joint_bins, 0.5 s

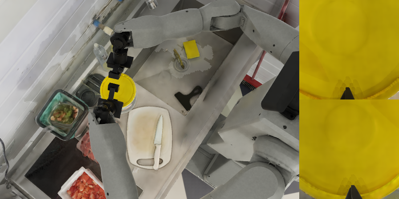R joints -67 -17 71 72 -2 -27 80, 632 115 411, -16 39 -91, 93 38 0, 0. L joints 61 65 -72 -103 32 46 50, 574 236 395, 15 -40 -90, -93 -36 1, 0. Camera 319 330 1499, 12 -18 -98, -82 -58 0

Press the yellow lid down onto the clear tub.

128 128 128 128 128 128 128 0 128 128 128 128 128 128 127 0
